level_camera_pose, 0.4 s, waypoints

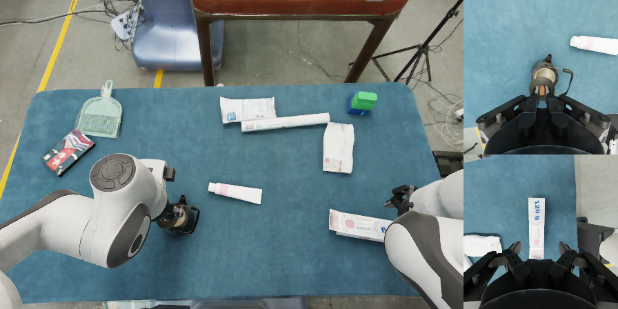R 372 683 102, 1 100 -1, -17 0 -98, 80. L -183 738 131, 2 100 -3, 100 -2 -7, 10. Camera 864, -1 92 38, 100 1 0
R593671276501600499483500402080 L454684283502600497600498493010

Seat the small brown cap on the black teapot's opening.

R593671275501600499483499402080 L456684279500600500600500493000
